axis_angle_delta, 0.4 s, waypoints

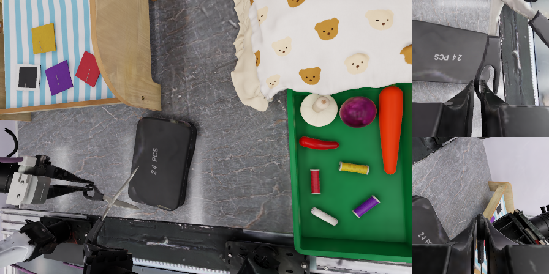R 82 -4 274, -15 89 -42, 24 45 86, 10. L 195 43 230, -19 -77 -61, -97 5 24, 7. Camera 301 -349 675, -1 29 -96, 1 -96 -29

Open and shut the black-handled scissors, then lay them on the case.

right position: -0.4 -0.2 -0.3; rotation: -0.07 0.14 0.99 0.9; gripper: 0.1
left position: 0.0 0.0 0.0; rotation: -0.36 -0.47 -0.80 0.2; gripper: 0.0
